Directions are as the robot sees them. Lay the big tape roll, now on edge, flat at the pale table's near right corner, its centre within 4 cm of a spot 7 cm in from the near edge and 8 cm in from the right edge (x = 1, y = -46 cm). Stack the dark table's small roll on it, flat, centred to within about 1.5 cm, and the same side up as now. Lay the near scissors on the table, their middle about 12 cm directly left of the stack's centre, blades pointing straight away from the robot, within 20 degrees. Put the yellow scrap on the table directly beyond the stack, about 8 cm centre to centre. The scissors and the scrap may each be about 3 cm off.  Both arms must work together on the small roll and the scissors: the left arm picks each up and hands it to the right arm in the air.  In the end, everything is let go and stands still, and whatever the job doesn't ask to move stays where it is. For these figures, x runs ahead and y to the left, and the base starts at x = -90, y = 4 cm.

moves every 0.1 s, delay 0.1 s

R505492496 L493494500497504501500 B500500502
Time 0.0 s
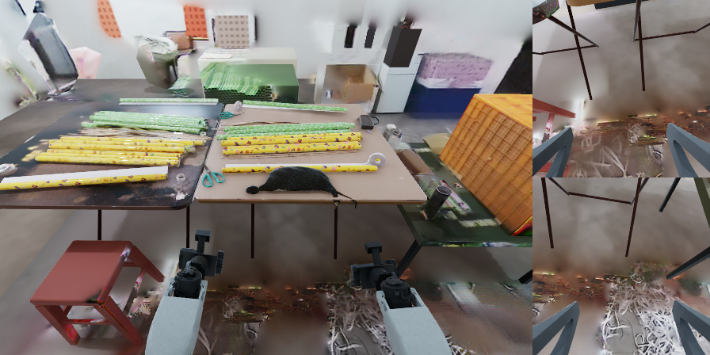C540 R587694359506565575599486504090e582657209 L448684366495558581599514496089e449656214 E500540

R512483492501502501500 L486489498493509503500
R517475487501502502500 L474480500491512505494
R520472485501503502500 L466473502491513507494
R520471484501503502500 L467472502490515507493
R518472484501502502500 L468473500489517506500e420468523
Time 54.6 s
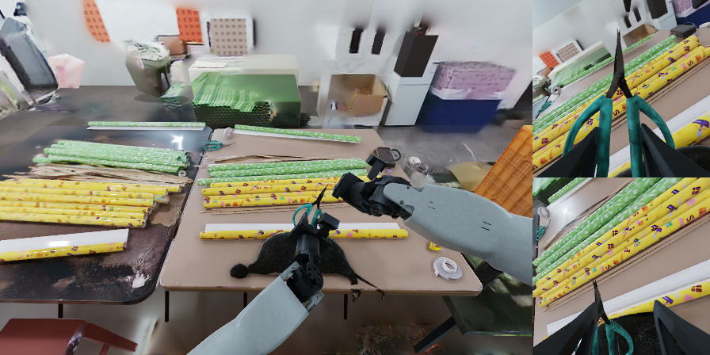C540 R549618376489566574586544474054e644585273 L530634370522512597586544475039e438646245 E500540

R487498505e494492512
R491497507
R491499505
R489502502
R490502503
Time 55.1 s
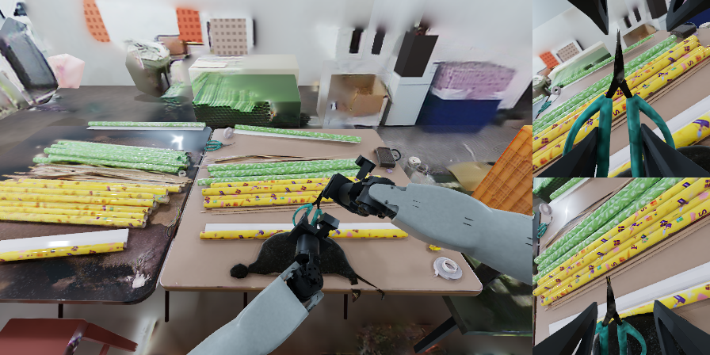C540 R545618378488566574586545474054e642584277 L530635370522512597586544475039e438646245 E500540

R492502503e495494508
R492503503e496493509
R494498503
R496494504
R497496502
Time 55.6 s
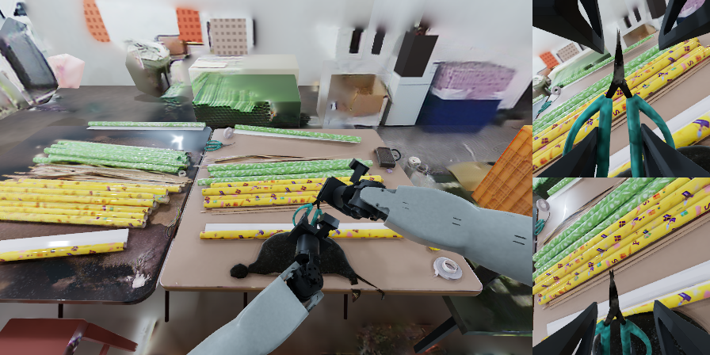C540 R542621378489567574586544473054e640583280 L530635370522512597586544475039e438646245 E500540

R498498501
R498499501
R498499501
R499499501
hold
hold
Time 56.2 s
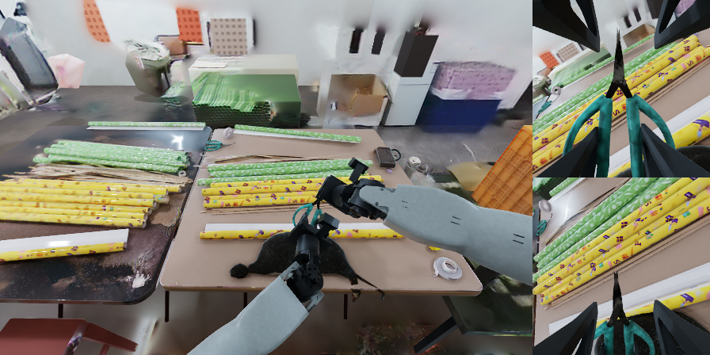C540 R542620379488566574586544474054e639583280 L530635370522512597586544475039e438646245 E500540

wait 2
R497504503
R494508506
R493509505
R494508504500500499500
R496508503e496496506
R496509503e497495506
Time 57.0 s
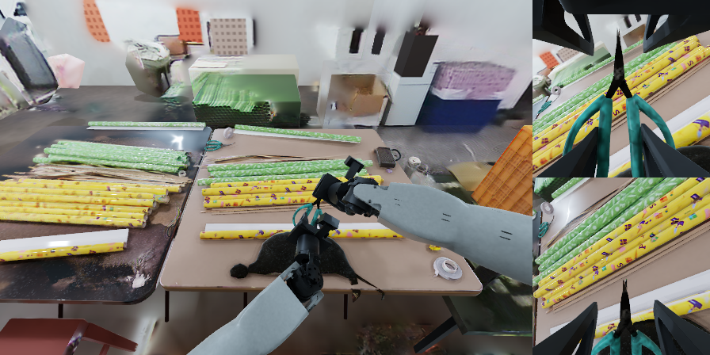C540 R540622382489566575586545474054e637584282 L530635370522512597586544475039e438646245 E500540

R496504504
R497498504
R497501503
R497505503
R498504502500500500460
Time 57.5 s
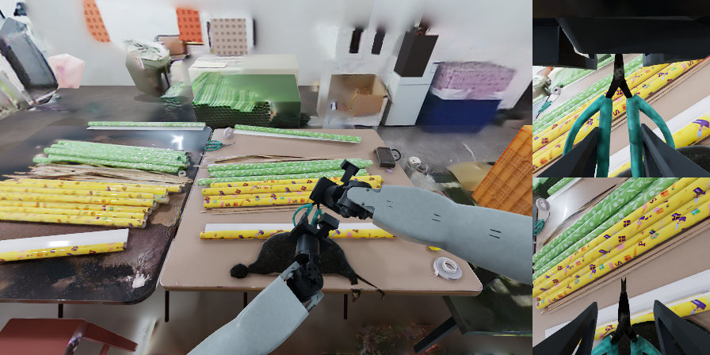C540 R538625383489566574586544474054e636583284 L530635370522512597586544475039e438646245 E500540

R498502500500500500460e500496502
R499501499500500500463e501495501
R500499500501500500483
R500500500500500500490
R500501499500499500490
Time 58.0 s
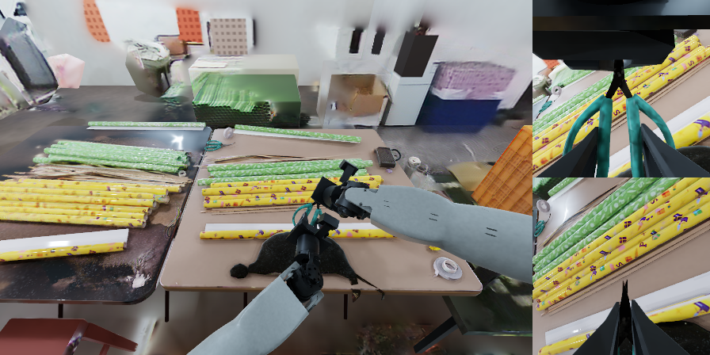C540 R538625383489566575586544474011e635582285 L529634370521512597586545476039e438646245 E500540

R500502499500500500490
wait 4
L501500500500501500514
L500500500500501500514
L499500500500500500510
hold
hold
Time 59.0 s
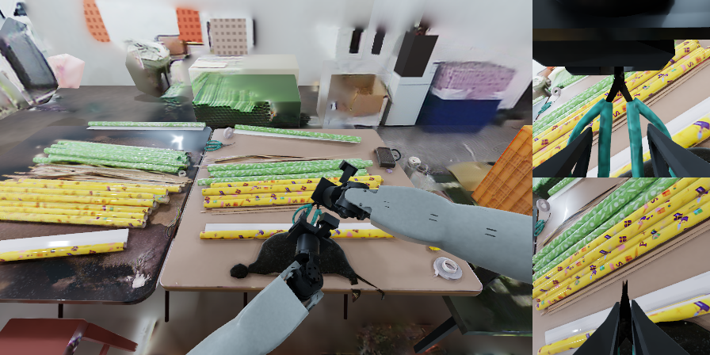C540 R538626383489566574586544474011e635582285 L530634370522512597586544475052e438646245 E500540

hold
hold
L498498491
L497496482
L495494473
L492497469
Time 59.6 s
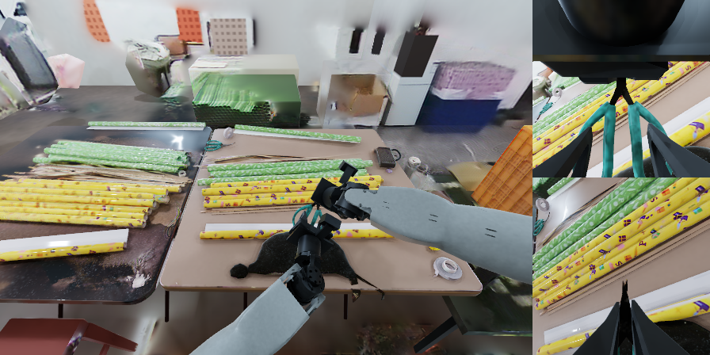C540 R538626383489566574586544474011e636582284 L529631365522511597586544475052e436646242 E500540

R509502497 L485496471496500499500
R518505493e514494489 L478495476493500497500
R529508490e521493481 L472494484489499493506
R536510489 L467494491487498492506
R537511488 L469494493487499492506
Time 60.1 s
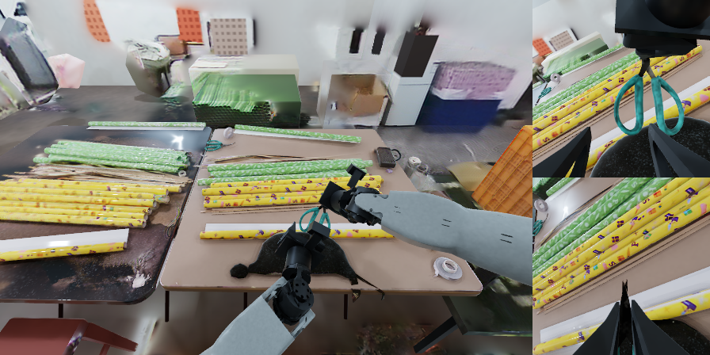C540 R546628380489565575586545474011e641581279 L518628355522523595590533471057e430647233 E500540

R535511488 L471494493488500492500
R534512487 L470495494488499493506
R534512487 L469495494487498493500
R534513486 L472495493487499492505
R534515487 L473494493488499492500e491498495
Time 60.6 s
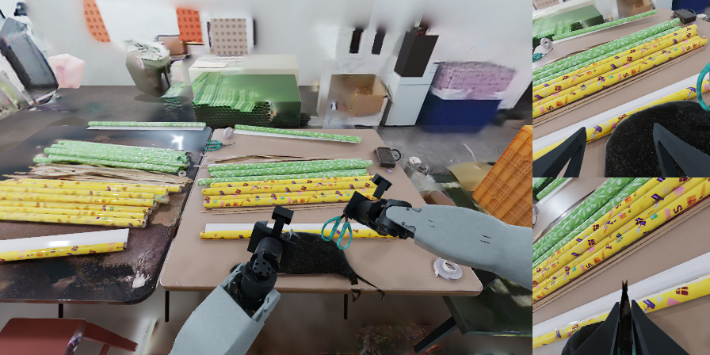C540 R562633375489565575585545474011e651578267 L501625353524541588594514468065e427647228 E500540

R533516487497498498490e515500474 L478496494490500493500e488496499
R533516487495497496490e514500476 L482495496493500495500
R532519486490495494490 L485497498495499497500
R531518487487493492490 L491498497496500498500e484493506
R531517490486492492490 L499500497e478491509
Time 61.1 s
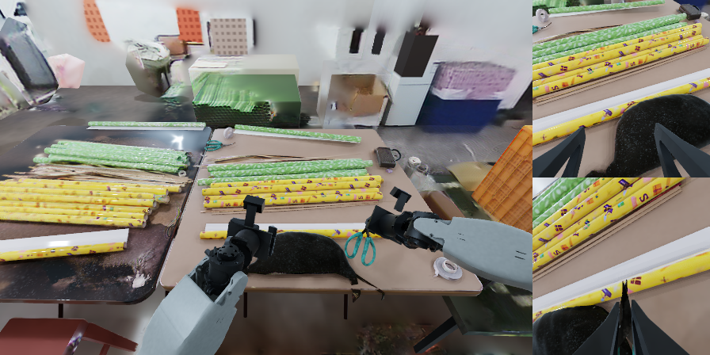C540 R576643366488576564591535476011e657577258 L493624351528550582595500468066e423646227 E500540

R531514493486492492490 L497499500
R531516492486492492490 L497497502
R530516491486492492490 L499498500e482490509
R529518490486492492490 Le477488512
R529519490486492491490e499503501 L499498501
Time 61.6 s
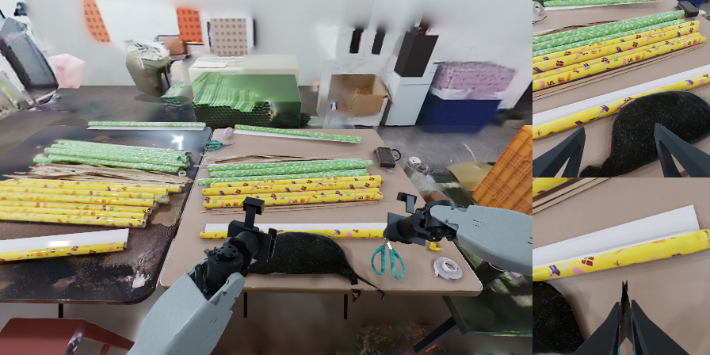C540 R591651362491591541597517485011e659574256 L495625350530551580594499465066e417643230 E500540

R529518491486492492490e497503503 L495498503
R527520490485492492490 Le478487512
R521519491487492493490 L503502498e472483515
R514515495489493494490 L496500501
R510513497494495497490 L491497505501497502500
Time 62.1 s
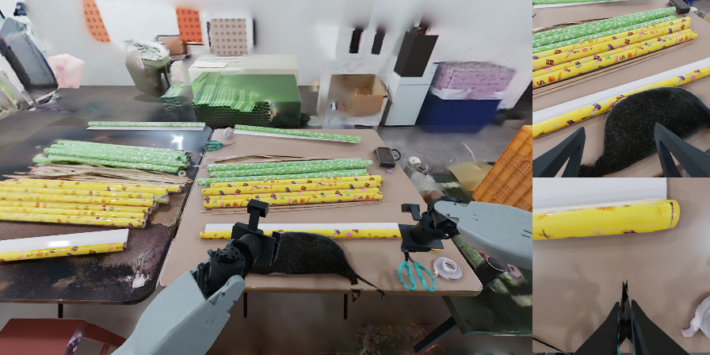C540 R604661356500599517600501496011e658574258 L492624351527551582594502467066e409638234 E500540

R505511500498498499490e498496506 L504502498e483487511
R504514499e498497505 L507503496e479484512
R502514501 L497499501
R500511503 L490496505502497501500
R499511500 L502502498e486489508
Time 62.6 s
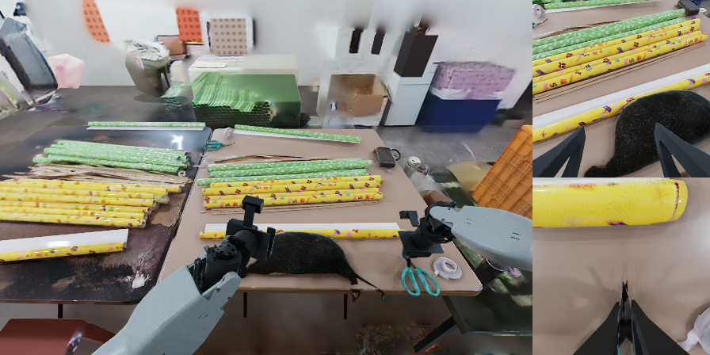C540 R606667356501599515600500497011e657574260 L490622352526550583595502469066e404635237 E500540

R499507498499499500532 L505504496e487490508
R500504499499499499532
R500501500500500499525 L495496504
R499501499500500500506
R500501499 L502503498
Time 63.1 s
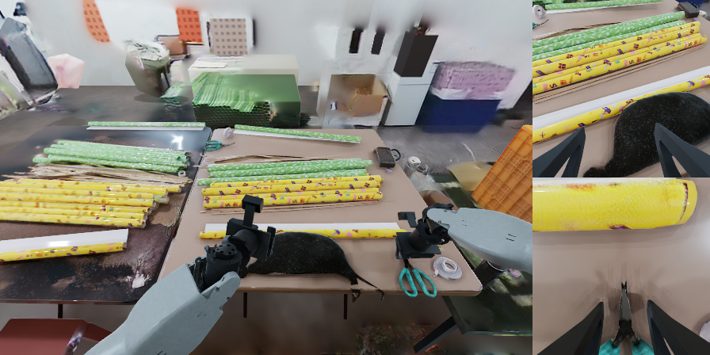C540 R606668356501599515600500498042e656575261 L493623351527550582595501468066e402633238 E500540

R500501499 L500502499
hold
R500491499
R500482499
R500472497
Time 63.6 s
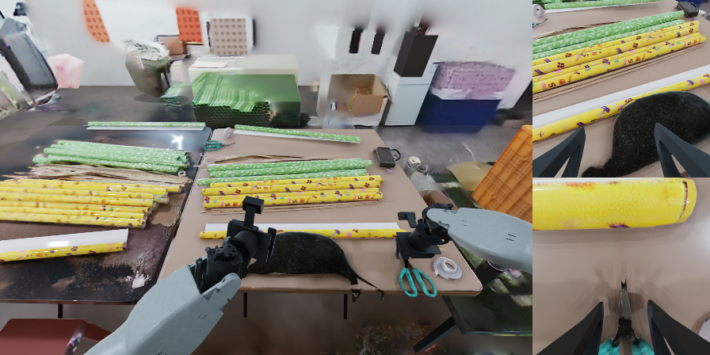C540 R605667355501599514600500498042e657574260 L493624351528550582595500468066e401632239 E500540

R503464498 Le491492506
R504464493507500500508 Le490490508
R505468487513500500508 L498498502
R506473478515500500512 L498498502
R509478474513501499508
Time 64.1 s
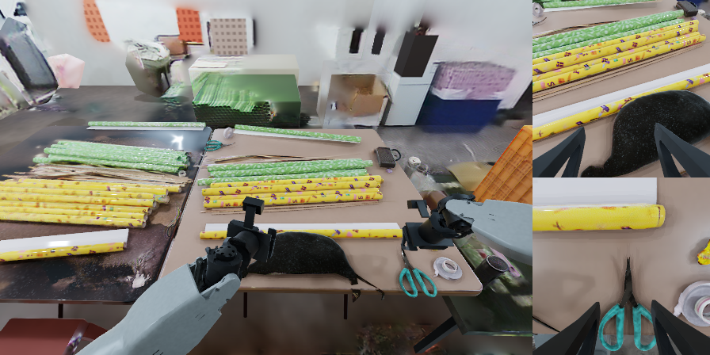C540 R605651353500596528600500499051e662569253 L492624351528550582595500468066e399630240 E500540

R507488482507501500500
R505489486506500500508 Le492492506
R503486488508500500508 Le492491507
R501485485507500500505 L498498501
R505491489505501499500 L498499501
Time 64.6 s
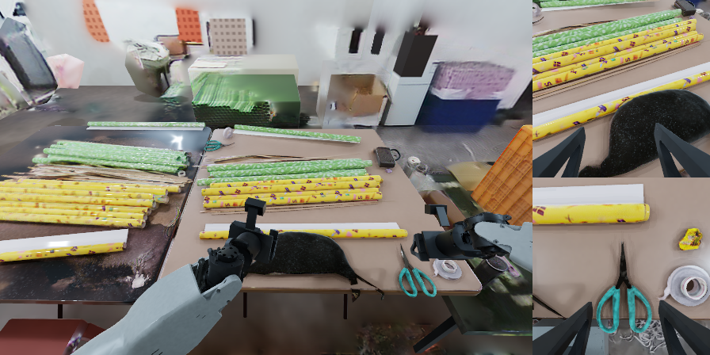C540 R606643344500590543600500499064e668564238 L493624351528550582595501468066e397629241 E500540

R504493492504501500507
R502494492504500500506
R502493493503500500500
R503494494503500500500 Le494494504
R502494494503500500500 Le494494504
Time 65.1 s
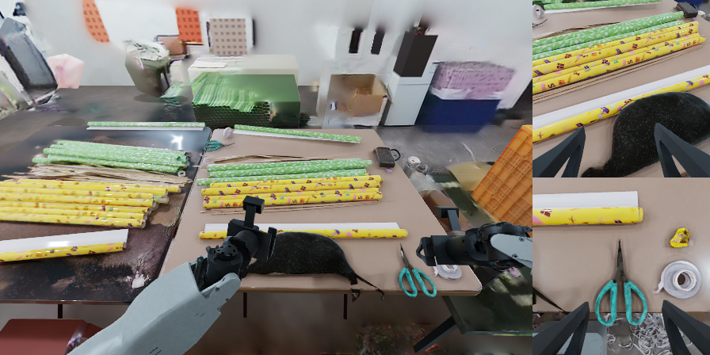C540 R607639342501587549600499498070e669561232 L493624351528550582595500468066e397628242 E500540

R502495494503500500500
R502495494503501500500
R502497496
R501499498
hold
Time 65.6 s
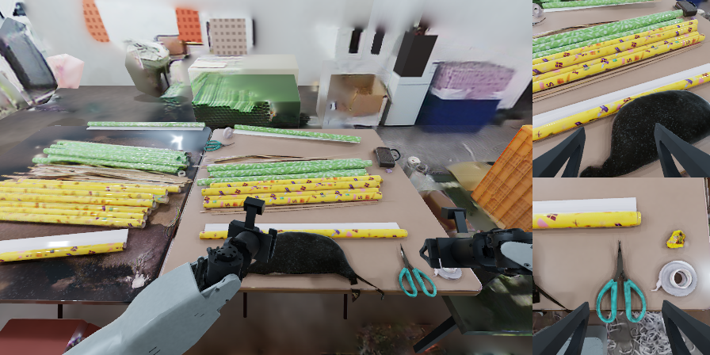C540 R607637340501585552600500498070e670560229 L493624351528550582595500467066e396627243 E500540

hold
hold
hold
hold
hold
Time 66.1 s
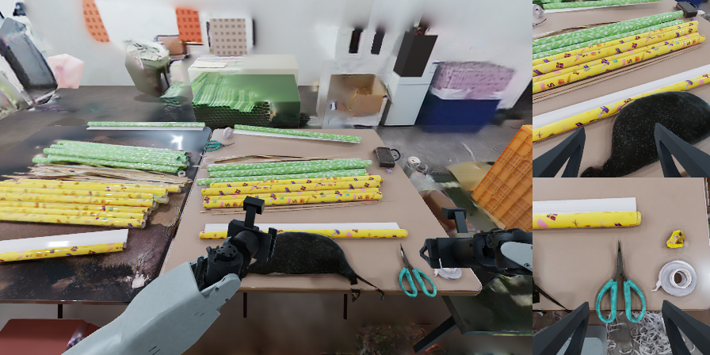C540 R607637340501585552600500498070e670560229 L493624351528550582595500468066e395627243 E500540

hold
hold
hold
hold
hold
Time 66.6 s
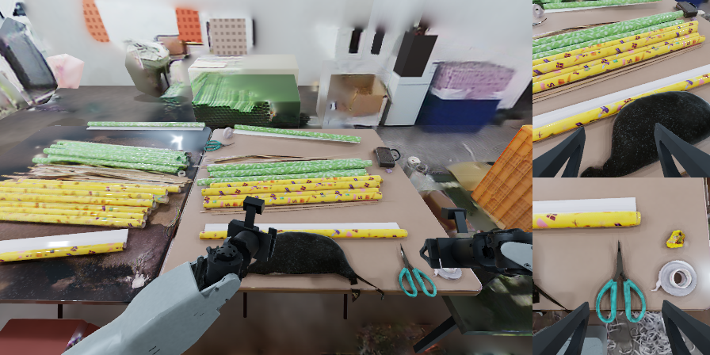C540 R607637340501585552600500498070e670560229 L493624351528550582595500468066e395627243 E500540

hold
hold
hold
hold
hold
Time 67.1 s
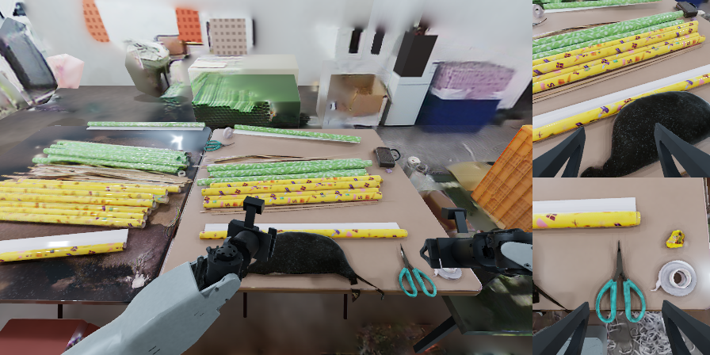C540 R607637340501585552600500498070e670560229 L493624351528550582595500468066e395627243 E500540

done
